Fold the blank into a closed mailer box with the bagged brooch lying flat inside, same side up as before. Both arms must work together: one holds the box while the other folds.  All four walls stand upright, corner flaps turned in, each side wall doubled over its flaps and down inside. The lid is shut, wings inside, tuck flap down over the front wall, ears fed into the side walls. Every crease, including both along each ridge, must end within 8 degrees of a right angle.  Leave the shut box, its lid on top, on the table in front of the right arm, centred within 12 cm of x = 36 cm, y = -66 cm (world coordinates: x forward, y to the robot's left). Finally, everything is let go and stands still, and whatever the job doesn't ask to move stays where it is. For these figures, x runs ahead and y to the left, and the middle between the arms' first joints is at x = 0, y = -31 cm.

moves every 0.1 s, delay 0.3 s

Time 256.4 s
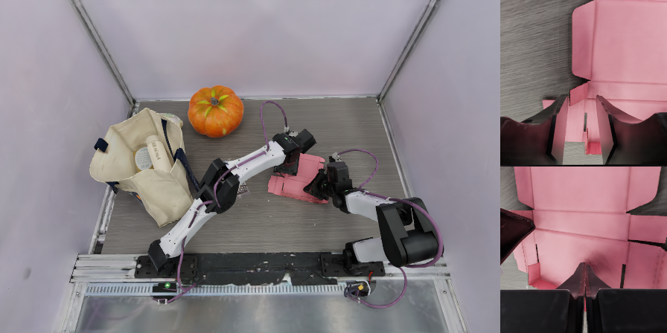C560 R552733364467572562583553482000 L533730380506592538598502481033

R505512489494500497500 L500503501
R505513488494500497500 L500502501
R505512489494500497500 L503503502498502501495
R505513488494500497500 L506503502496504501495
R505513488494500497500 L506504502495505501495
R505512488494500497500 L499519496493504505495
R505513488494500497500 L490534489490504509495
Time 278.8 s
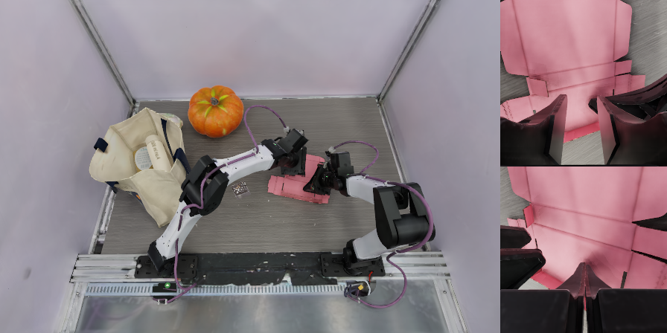C560 R552733365457578545582554483000 L546724376545583533589462475035

R507511493496501495500 L473527516506496523500
R507511493496501495500 L469528516505496520500
R507511493495501495500 L468526517504496517500
R507510493496501495500 L470523519505496515500
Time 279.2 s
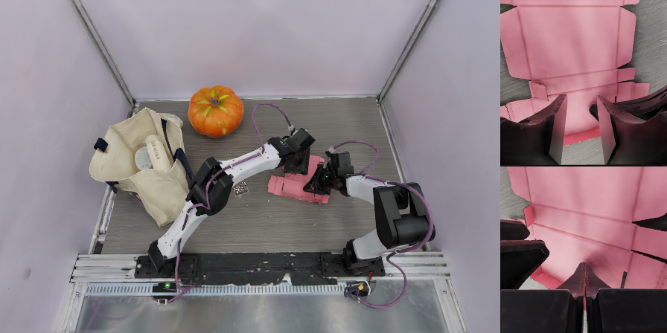C560 R552733365457578545582554483000 L547724377537585537592471475035

R507510493496501495500 L473522520505496514500
R507510493496501495500 L474522520505496513500
R507511493495501495500 L477520518504497512500
R507511493496501495500 L481514515504497509500
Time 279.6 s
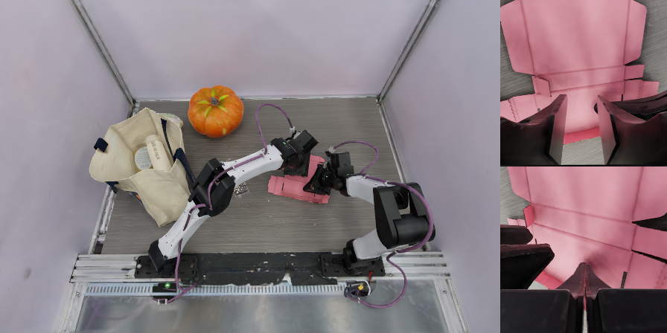C560 R552733365457578545582554483000 L546725376532587537594476475035

R507511493496501495500 L486505514504497506500
R507511493495501495500 L492497511504497502500
R507511493495501495500 L498495507503498500500
R507511493496501495500 L501495502
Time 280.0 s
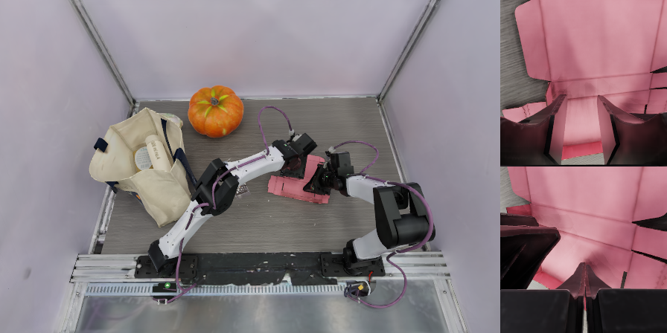C560 R552733365457578545582554483000 L541731378524589538596486474035

R507511493496501495500 L504496499
R507511493495501495500 L504496499
R507511493495501495500 L504496499
R507511493495501495500 L504496499
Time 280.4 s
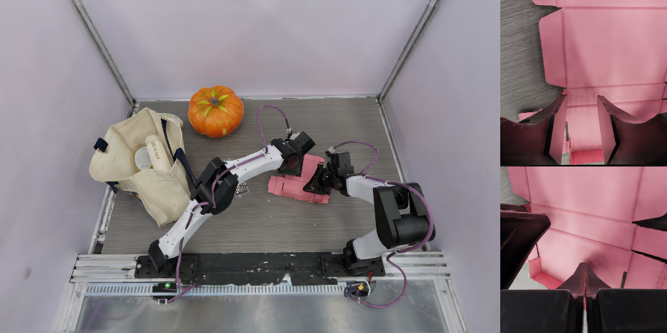C560 R552733365457578545582554483000 L539731380520589541597489476035

R507511493496501495500 L504496499
R507510493496501495500 L504496499
R507510493496501495500 L504496499
R507511493496501495500 L503496499
R507511493495501495500 L503497499
R507511493496501495500 L502497499
R507511493496501495500 L502497498
R507511493495501495500 L501497498
R507511493496501495500 L501498498
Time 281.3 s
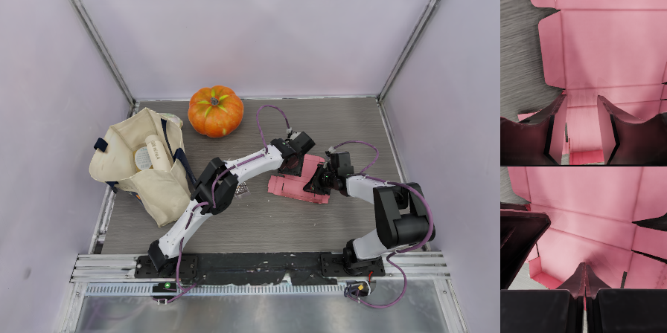C560 R552733365457578545582554483000 L539731381521589542596489476035

R507511493496501495500 L499495499
R507511493496501495500 L498492500
R507511493495501495500 L497489500
R507510493496501495500 L497486500
R507511493496501495500 L496483500
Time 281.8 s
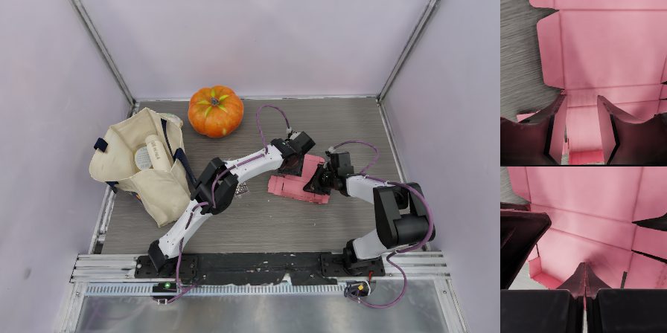C560 R552733365457578545582554483000 L540731380521589541596488476035

R507511493495501495500 L495481500
R507511493495501495500 L494480500
R507511493496501495500 L493480501
R507511493496501495500 L494483501
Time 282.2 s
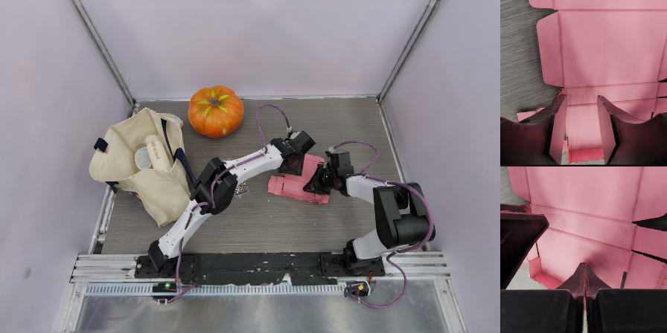C560 R552733365457578545582554483000 L540729380522588541596487476035

R507511493496501495500 L494487501
R507511493495501495500 L494490502
R507511493495501495500 L494492502
R507511493496501495500 L494493502
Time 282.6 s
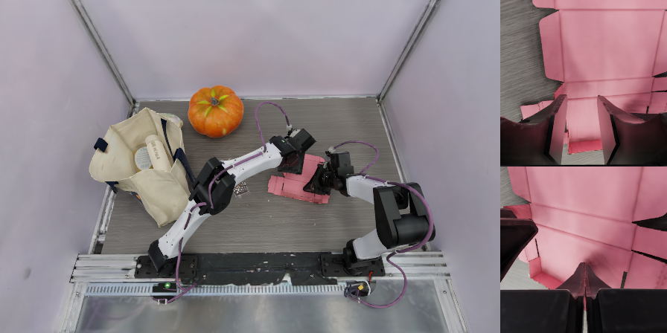C560 R552733365457578545582554483000 L539727380522588541596487476035

R507511493496501495500 L494492502
R507511493495501495500 L495493502
R507511493495501495500 L496493503
R507511493496501495500 L498496502
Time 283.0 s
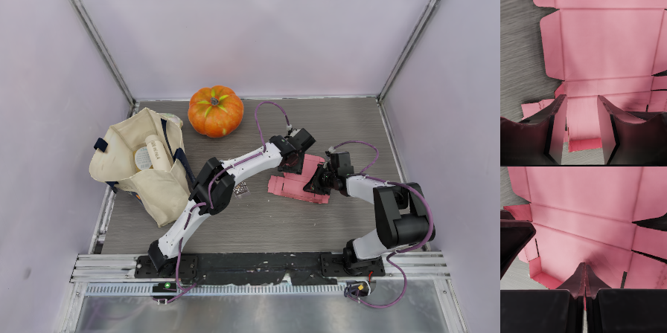C560 R552733365457578545582554483000 L539726380522588541596487476035

R507511493496501495500
R507511493495501495500 L500502499
R507511493495501495500 L500503499
R507511493496501495500 L500503499
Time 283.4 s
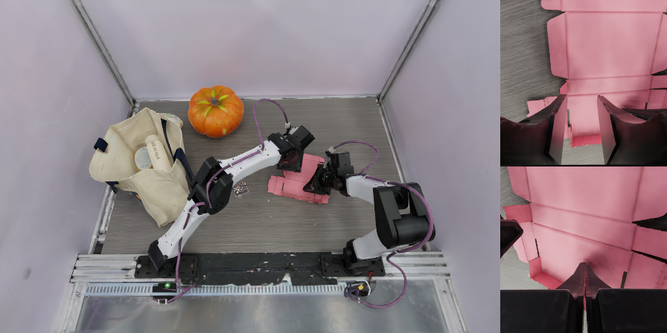C560 R552733365457578545582554483000 L538724381522588541596487477035

R507511493496501495500 L500503499
R507511493496501495500 L500503499
R507511493495501495500 L500503499
R507510493496501495500 L500503499
R507511493495501495500 L500503499
R507511493496501495500 L500503499
R507511493496501495500 L500503499
R507511493495501495500 L500502499
R507511493496501495500 L500503499
R507511493496501495500 L500502499
R507511493495501495500 L500503499
R507511493495501495500 L500503499
R507511493496501495500 L496503500499500504500
R507511493495501495500 L493502502499499508500
R507510493496501495500 L489502503498499512500
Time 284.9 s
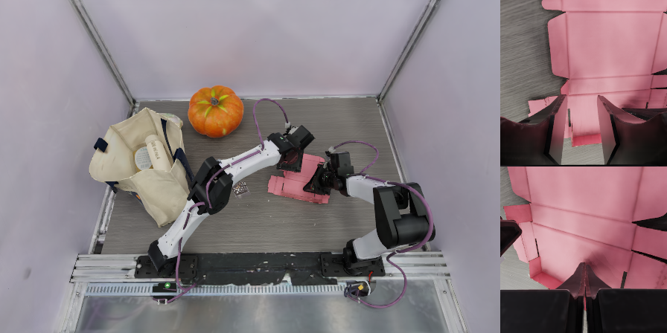C560 R552733365457578545582554483000 L538724381522588541596487476035

R507511493496501495500 L486504505498499516500
R507511493496501495500 L484520501494499516500
R507511493495501495500 L481534496490500517500
R507511493495501495500 L481539492489500514500
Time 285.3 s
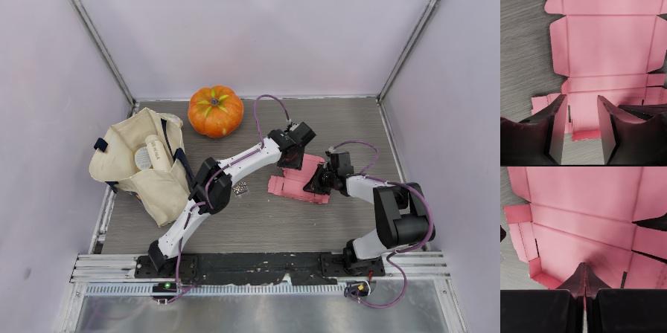C560 R552733365457578545582554483000 L539718383521588543596489476035

R507511493496501495500 L483535494491500511500
R507510493496501495500 L485528495493499509500
R507511493495501495500 L489525497495499506500
R507511493495501495500 L491527498495499506500
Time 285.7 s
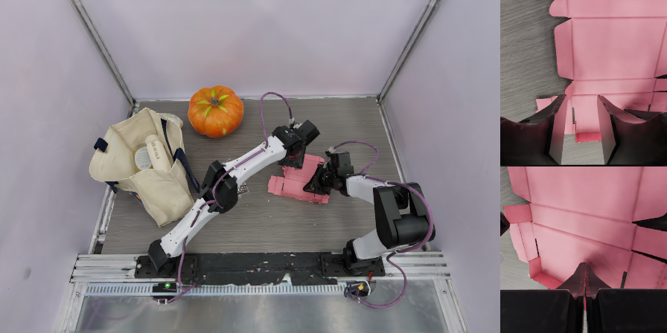C560 R552733365457578545582554483000 L537722382513591539597496476035

R507510493496501495500 L492529499495499505500
R507511493495501495500 L493527500495499505500
R507511493496501495500 L493526500495499505500
R507511493496501495500 L493525500496499504500
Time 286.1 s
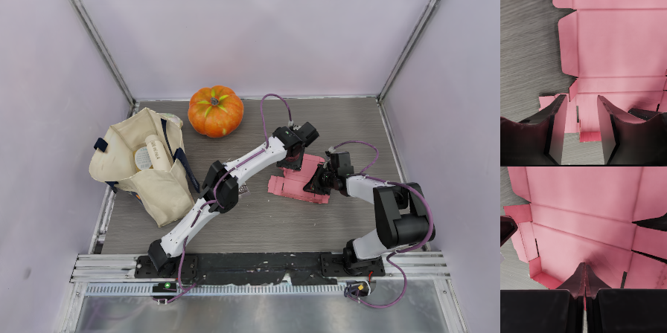C560 R552733365457578545582554483000 L536724381511592537597498476035

R507511493495501495500 L493521500496499504500
R507511493496501495500 L493517500497499504500
R507511493496501495500 L493515501497499503500
R507511493495501495500 L494514501497499503500
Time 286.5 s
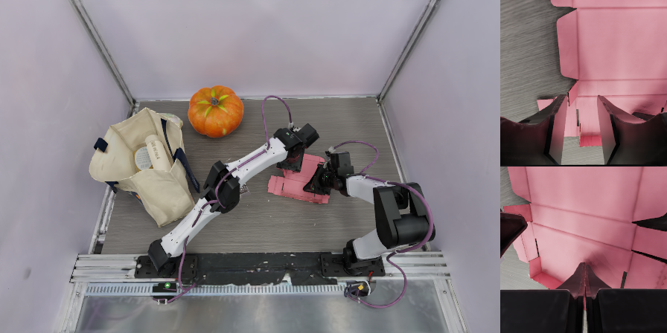C560 R552733365457578545582554483000 L536727381510593536597499476035

R507511493496501495500 L495512500498499503500
R507511493496501495500 L497507499
R507511493496501495500 L499501498
R507511493495501495500 L501496499
